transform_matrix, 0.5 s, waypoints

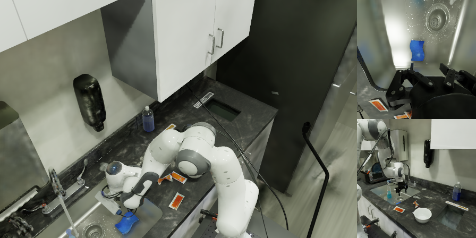R 528 139 -1, 6 -5 -100, 99 -11 7, 87. Camera -178 678 1419, 41 -59 -70, -82 -57 0
matrix: 0.112 0.992 0.064 0.528 0.993 -0.109 -0.052 0.139 -0.044 0.069 -0.997 -0.001; gripper: 0.087

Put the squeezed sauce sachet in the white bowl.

matrix: 0.511 0.860 0.005 0.470 0.859 -0.510 -0.038 -0.032 -0.030 0.023 -0.999 0.078; gripper: 0.086
